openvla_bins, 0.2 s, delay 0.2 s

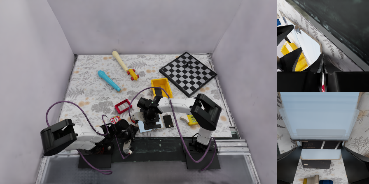R 97 187 981, -13 55 82, -22 -83 52, 84. L -7 235 962, 74 25 63, -66 47 58, 0. Camera 953, -1 -53 -85

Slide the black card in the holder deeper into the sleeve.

128 127 128 129 130 127 220 128 128 128 128 128 128 0
